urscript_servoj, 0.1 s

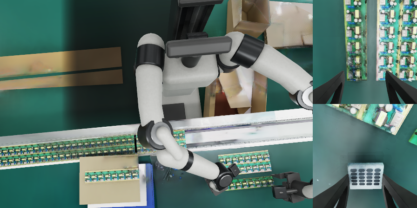R joints -95 1 -93 -74 31 33 -58, 484 87 33, 0 -1 -100, 92 39 0, 43. L joints -88 48 -97 -49 37 -18 -74, 523 349 88, 0 -30 -95, -100 0 0, 55. Torso joints 394. Base. Camera 270 -138 919, -16 2 -99, 9 100 0
servoj([-1.6538, 0.0191, -1.6304, -1.2881, 0.5421, 0.5758, -1.0175]) # right
rq_move(132) # right
servoj([-1.5412, 0.8323, -1.6915, -0.8574, 0.6476, -0.3134, -1.2902]) # left
rq_move(99) # left
set_torso([0.394])
set_base([0.000, 0.000, 0.0000])

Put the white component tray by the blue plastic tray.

servoj([-1.7050, 0.0478, -1.6080, -1.2966, 0.5489, 0.5701, -1.0626]) # right
rq_move(255) # right
rq_move(98) # left
set_base([0.000, 0.000, -0.0005])
